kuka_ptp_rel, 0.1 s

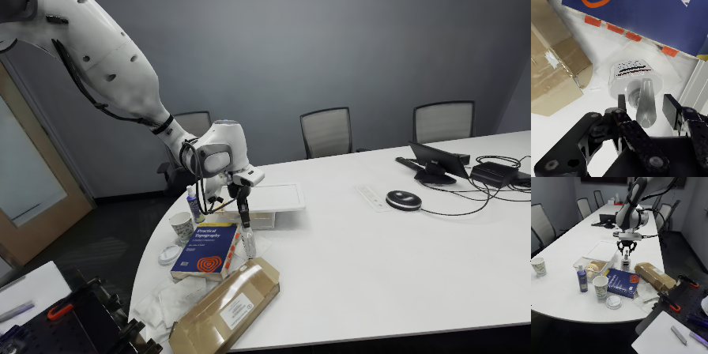R joints 1 37 -9 -115 10 153 28, 591 -85 146, 0 1 -100, 70 71 1, 46. Camera 203 -475 587, 72 52 -46, 54 -84 -10

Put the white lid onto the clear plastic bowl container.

PTP_REL {A1 -0.64, A2 -0.91, A3 0.43, A4 0.54, A5 0.99, A6 -0.34, A7 -0.08}
GRIP(45.5)
